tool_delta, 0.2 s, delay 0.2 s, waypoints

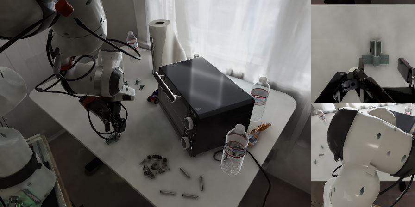R -231 622 607, -17 97 -17, -74 -1 67, 60. Camera 647, -5 62 78, 100 9 0

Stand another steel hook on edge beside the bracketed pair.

R504510473505497508499
